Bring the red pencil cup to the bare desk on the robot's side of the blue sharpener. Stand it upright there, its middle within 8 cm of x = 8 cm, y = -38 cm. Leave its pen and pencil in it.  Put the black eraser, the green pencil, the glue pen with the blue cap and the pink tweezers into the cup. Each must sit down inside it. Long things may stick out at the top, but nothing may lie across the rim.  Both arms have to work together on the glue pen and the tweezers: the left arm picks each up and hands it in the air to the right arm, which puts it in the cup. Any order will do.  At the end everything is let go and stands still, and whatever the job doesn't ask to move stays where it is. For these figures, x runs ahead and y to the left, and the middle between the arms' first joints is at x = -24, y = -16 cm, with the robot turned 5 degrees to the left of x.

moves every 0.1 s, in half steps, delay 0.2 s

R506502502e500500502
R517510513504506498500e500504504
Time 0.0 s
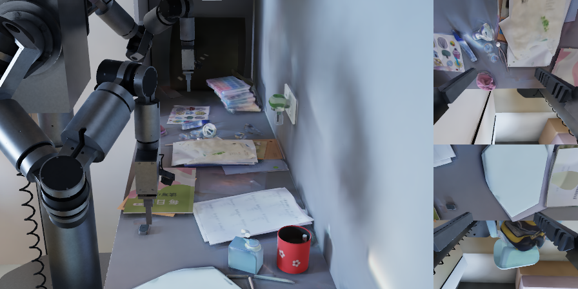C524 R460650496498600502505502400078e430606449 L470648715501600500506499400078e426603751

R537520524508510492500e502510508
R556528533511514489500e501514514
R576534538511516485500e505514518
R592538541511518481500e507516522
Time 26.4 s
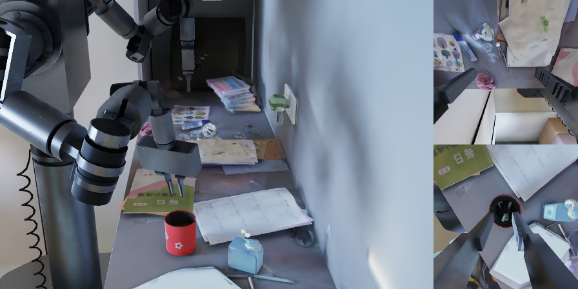C524 R471664541512596525592499460023e448593461 L470648715501600499506499400078e426603751

hold
hold
R508502500500504500500e500502502
R530508502502514498500e502506506
R558514499504530498500e501510510
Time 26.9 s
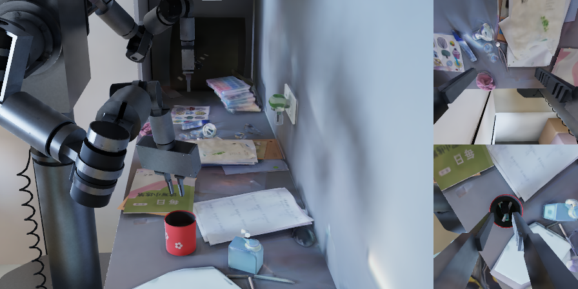C524 R472664541512596525591499459023e447594462 L470648715501600499506499400078e426603751

R584520495504542496500e503514516
R605526488506552494500e505516522
R617530479506560494500e505520526
R624534465506566494500e504522530
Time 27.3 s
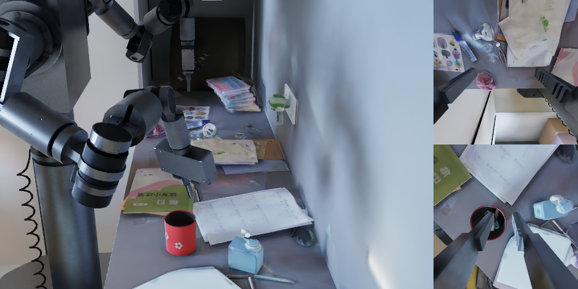C524 R486667540520595523578499438023e448596464 L470648715501600499506499400078e426603751

R621538453506568492500e502524530
R616540438507568490500e500524530
R604540428507564490500e500524530
R587536423505560490500e498522528
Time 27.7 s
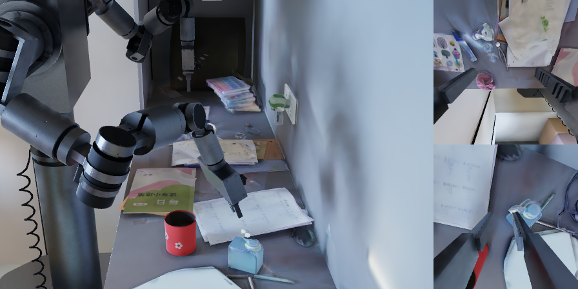C524 R513675532535593514538500407023e448601470 L470648715501600499506499400078e426603751

R573536420505556490500e498520528
R556532425502548492500e499518526
R540528436500538494500e499514524
R525520453500528494500e497512516
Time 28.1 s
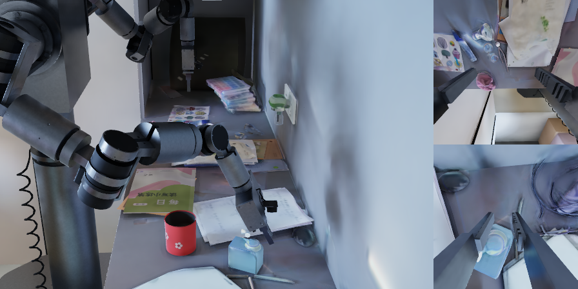C524 R531683515545589499493503400023e448605476 L470648715501600499506499400078e426603751

R514510471500516496500e498508508
R505504488e500502502
hold
hold
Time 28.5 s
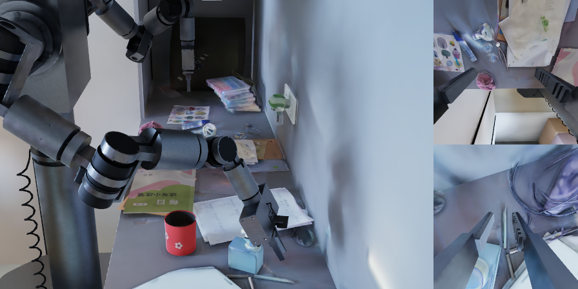C524 R536686506547588492476504403023e448607479 L470648715501600499506499400078e426603751

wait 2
R498514502500500502500e502502508
R498544506502498504500e503506526
R502568506e505508544
R508568502e505510554
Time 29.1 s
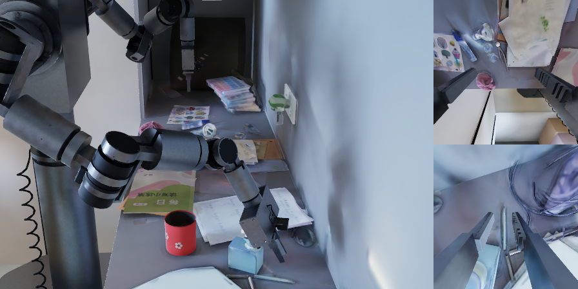C524 R536689506546588492476504403023e448607481 L470648715501600499506499400078e426603751

R514548499500500498500e503510552
R512524499e500506534
R506508500e499502514
hold
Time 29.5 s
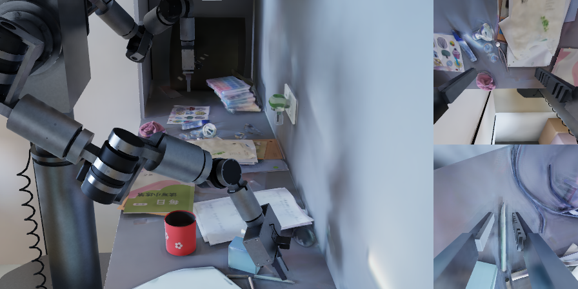C524 R538701505546588492476504403023e449609490 L470648715501600499506499400078e426603751

hold
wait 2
R500502500498498498500
R500504500
R500506500
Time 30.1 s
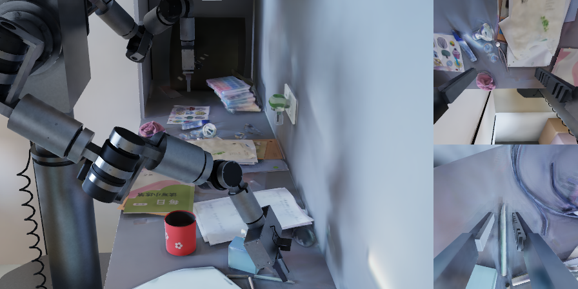C524 R538701506547588492476504403023e449609492 L470648715501600499506499400078e426603751

R500506502
R500504502
R500502500
R500504502
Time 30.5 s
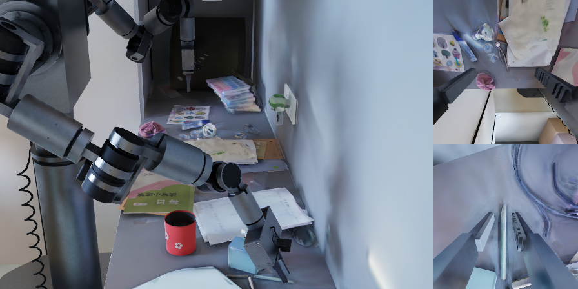C524 R539702506547588492476504403023e449610493 L470648715501600499506499400078e426603751

R500504502
R500502502
R500502500
R500504500
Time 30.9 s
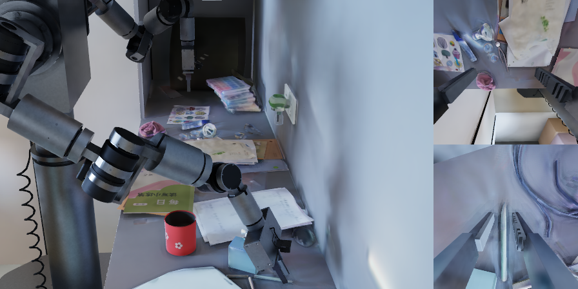C524 R539703506547588492476504403023e448610494 L470648715501600499506499400078e426603751

hold
R500502500
R500502500
R500504500
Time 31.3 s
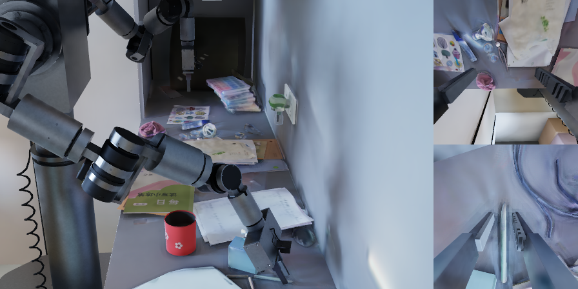C524 R539703506547588492476504403023e448610494 L470648715501600499506499400078e426603751

hold
hold
R500502500
R500504500e493508512
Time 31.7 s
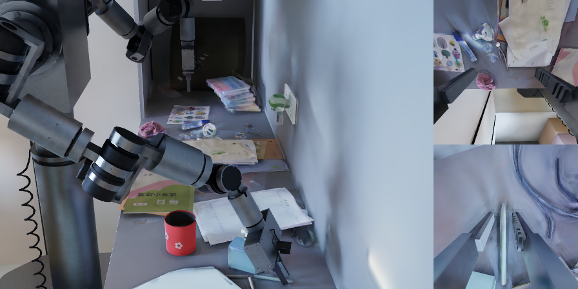C524 R539704506547588492476504403023e448611495 L470648715501600499506499400078e426603751

R500504502e493508514
R498504502
R500502500
R500502500
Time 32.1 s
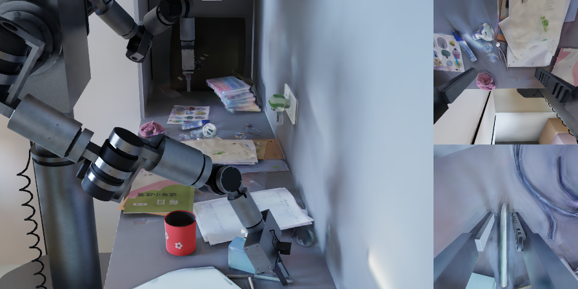C524 R539704506547588492477504403023e447612497 L470648715501600499506499400078e426603751

R500500500
R500500500
hold
hold
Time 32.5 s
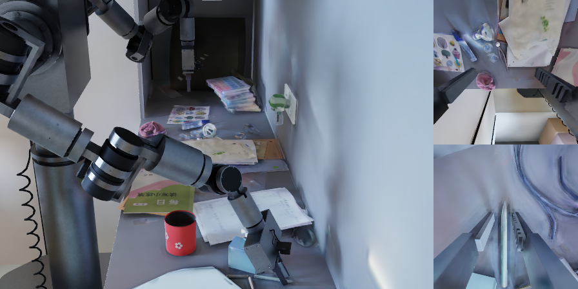C524 R539704506547588492477504403023e447612497 L470648715501600499506499400078e426603751

R500500500500500500477
R500500500500500500477
R500500500500500500495
R500500500500500500495
R500500500500500500495
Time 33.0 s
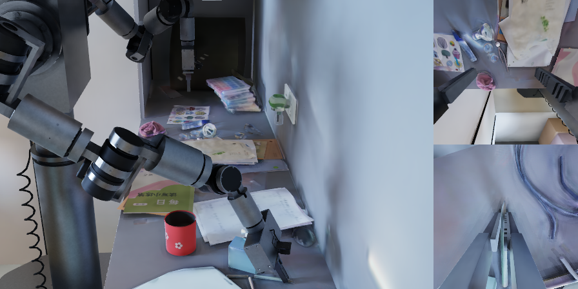C524 R539704506547588492477504403005e448611496 L470648715501600499506499400078e426603751

R500484500
R500468500
R502478492
R502494492
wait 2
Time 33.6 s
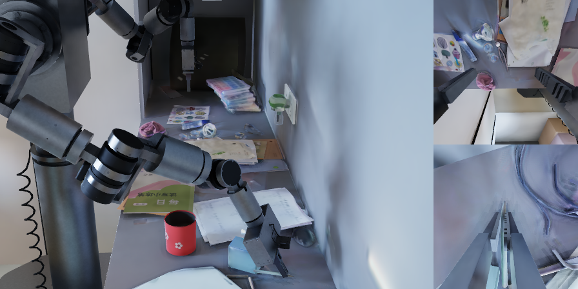C524 R538701507547588493477504403005e448610491 L470648715501600499506499400078e426603751

hold
R494460506502494494495
R487420509505488490495
R482414501503482482495
R475424511505478478495
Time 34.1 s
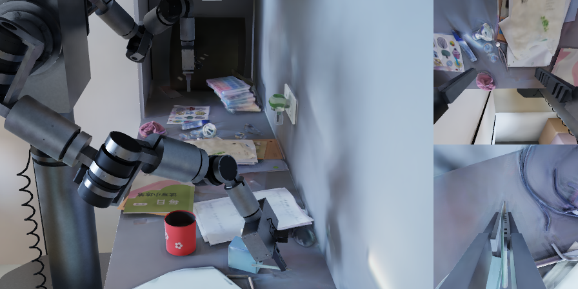C524 R537695509549587496481506402005e447609483 L470648715501600499506499400078e426603751

R471432512507478478495
R473432514507478476495
R471432514507476476495
R473432514507476478495
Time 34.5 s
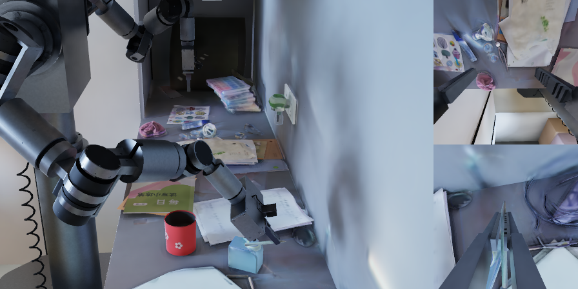C524 R532678512562578509498513401005e440608463 L470648715501600499506499400078e426603751

R473430516507476478495
R471432516507478478495e449502453
R471432516509478476495e448500457
R469432518509476476495
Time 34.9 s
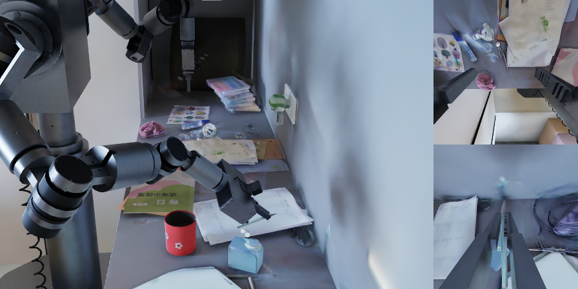C524 R526662516571565525518518403005e430607450 L470648715501600499506499400078e426603751

R483462509503486488495
R496490500
hold
hold
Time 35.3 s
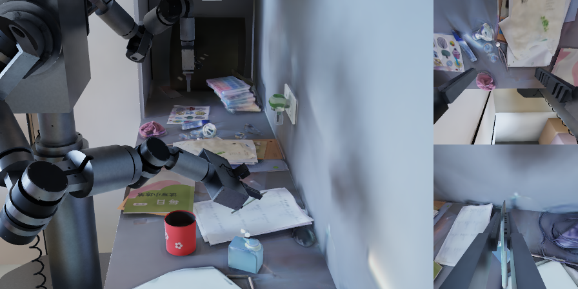C524 R521652518575555537532519407005e422606443 L470648715501600499506499400078e426603751

hold
R498502506502498498495e496504502
R493506522502492496495e492512504
R484510539502484494495e487522509
R475512555506478492495e479532511
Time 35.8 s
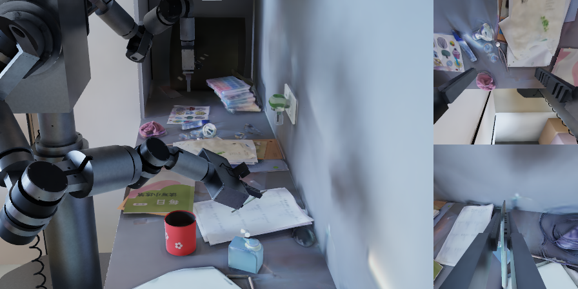C524 R521652519575554539534519408005e422607444 L470648715501600499506499400078e426603751

R466514564509472488495e471540514
R456516568509470484495e465544516
R446516569511470483495e455548519
R436516566511470479495e449550523
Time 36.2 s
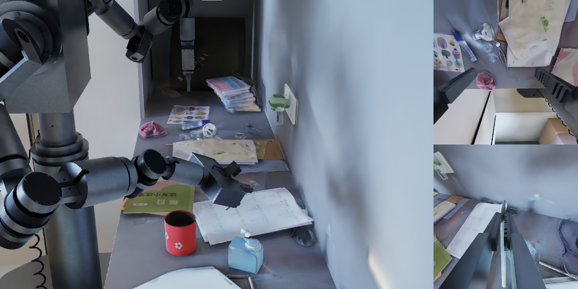C524 R515654531570546554552519416005e417614446 L470648715501600499506499400078e426603751

R428514560513472479495e441548523
R421514552513472477495e435544524
R420512537515478477495e431540524
R414514529511482477495e427536524
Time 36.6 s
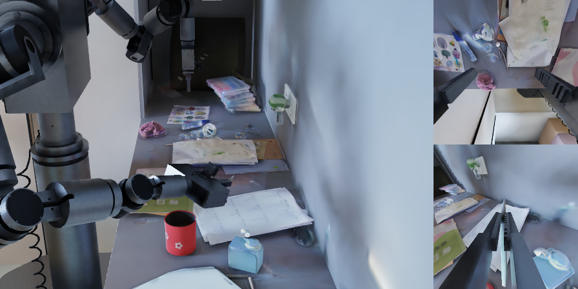C524 R502657544563529572572514432005e405624451 L470648715501600499506499400078e426603751

R417512519511486479495e427528524
R421508512511488481495e431522522
R430506506509492482495e441514519
R440506503507496486495e449508513
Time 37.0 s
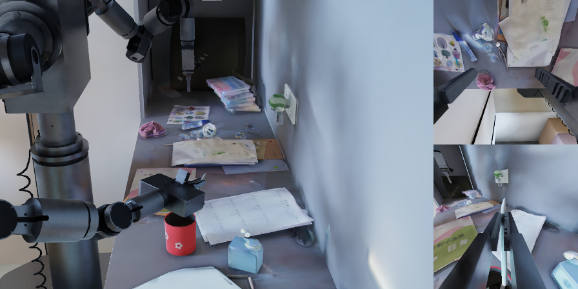C524 R484659550556512582582506443005e391631456 L470648715501600499506499400078e426603751

R454506499505498490495e461506512
R474504499502498494495e478502507
R490502499e492502504
hold
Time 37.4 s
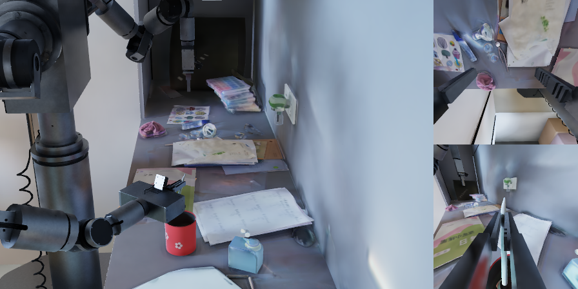C524 R473661550554503584584500446005e381633459 L470648715501600499506499400078e426603751

hold
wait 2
R498510500
R496522500
R496526498
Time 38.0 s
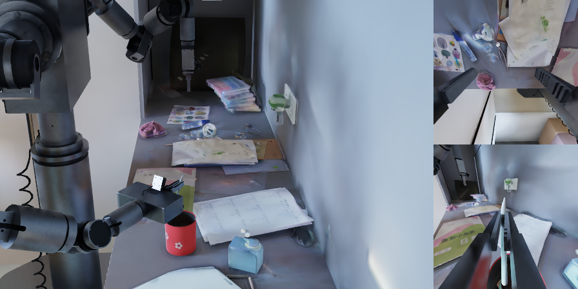C524 R472661550554503584584499446005e380633459 L470648715501600499506499400078e426603751

R496528498
R496526500e488514527
R496524500e488516531
R496528500
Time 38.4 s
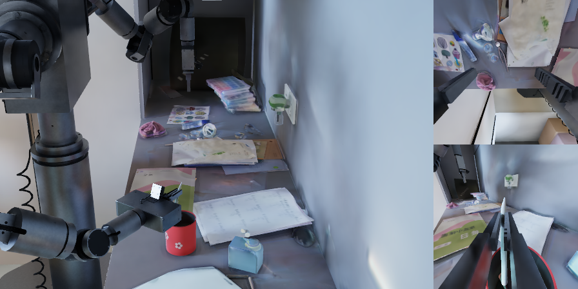C524 R471667549554503584584500446005e380634462 L470648715501600499506499400078e426603751

R498528498
R498528498
R498526500
R498526500e501512526
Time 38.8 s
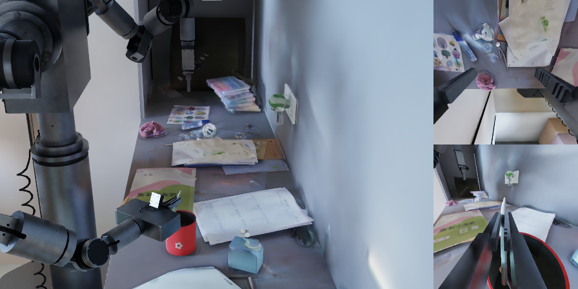C524 R470673549554503584584500446005e379637467 L470648715501600499506499400078e426603751

R500526498e500512530
R500514500500500500514
R500502502500500500509
hold
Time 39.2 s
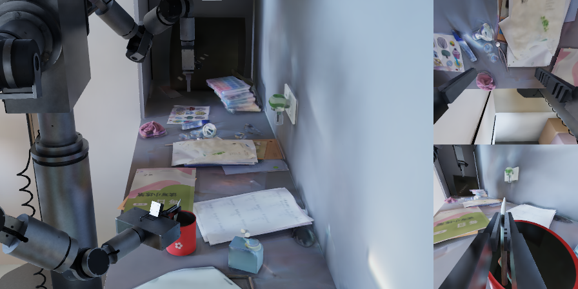C524 R470679548554503584584499446009e380639471 L470648715501600499506499400078e426603751

hold
hold
hold
hold
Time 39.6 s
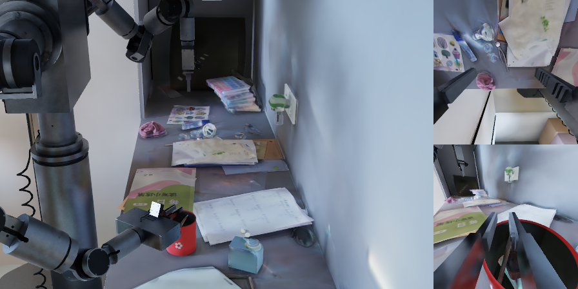C524 R470679549554503584584499446015e380639471 L470648715501600499506499400078e426603751

R485466475500500502535
R473434450498500502535
R490432461483498509516
R513432487471496516500
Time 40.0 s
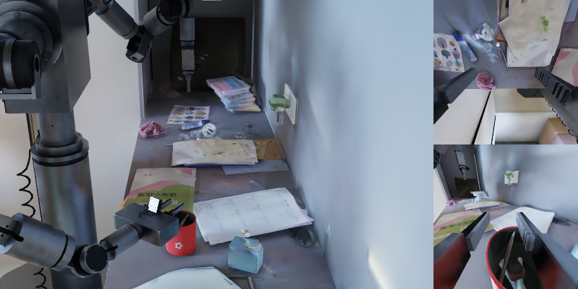C524 R468671544554503584584500446050e378635464 L470648715501600499506499400078e426603751

R522436493467496516500
R526436495467496514500
R516464495482498507500
R506492492494500498500
